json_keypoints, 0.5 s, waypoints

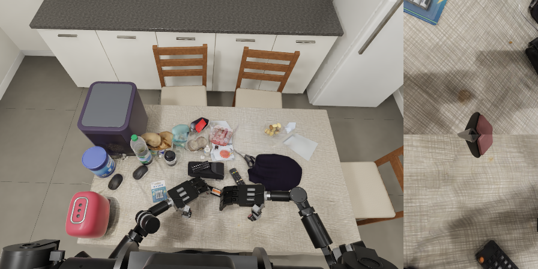R 302 -247 64, -77 50 -40, 62 42 -66, 112, tips -36 86 165, 53 205 223, 48 232 198, 56 246 162. L 332 48 49, -41 -76 -51, -84 10 53, 115, tips -32 -93 163, 49 -211 207, 51 -235 179, 45 -257 150. Camera 79 -17 1371, 47 1 -88, 3 -100 0
{"right": {"points": [394.1, -307.2, 111.6, 261.0, -274.7, 108.1, 342.7, -219.0, 20.1], "thumb": [-35.9, 85.9, 165.2], "index": [53.4, 205.5, 223.3], "middle": [47.6, 232.2, 198.4], "ring": [56.3, 246.4, 161.7]}, "left": {"points": [380.7, 139.5, 109.6, 275.2, 54.8, 84.2, 388.9, 41.8, 13.0], "thumb": [-32.2, -92.6, 162.8], "index": [48.7, -211.4, 206.8], "middle": [51.4, -235.3, 178.9], "ring": [45.5, -257.2, 150.4]}}

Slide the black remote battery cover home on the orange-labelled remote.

{"right": {"points": [393.9, -307.5, 112.1, 260.8, -275.1, 107.8, 343.2, -218.7, 20.9], "thumb": [-35.9, 86.2, 164.6], "index": [53.1, 205.4, 223.3], "middle": [48.2, 232.4, 198.5], "ring": [56.7, 246.6, 161.8]}, "left": {"points": [378.0, 130.3, 107.1, 272.1, 45.7, 82.4, 385.9, 32.5, 10.4], "thumb": [-31.3, -92.7, 163.4], "middle": [51.7, -235.0, 178.6], "ring": [46.0, -257.2, 150.3]}}
